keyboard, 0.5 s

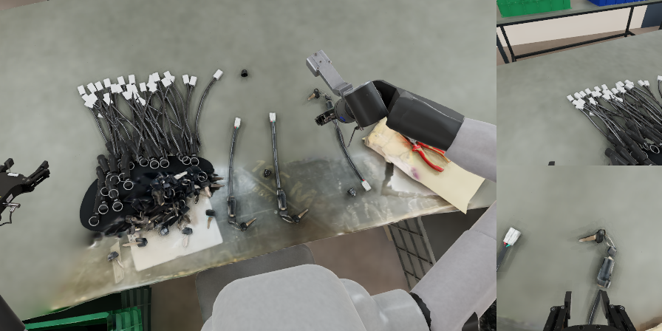R 207 924 414, -7 95 31, 88 -9 47, 37. L -476 796 238, 9 59 81, 99 0 -11, 70. Camera 997, 0 96 29, 100 0 0

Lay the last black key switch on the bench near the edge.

R> d14 f2 w14 e8 j2
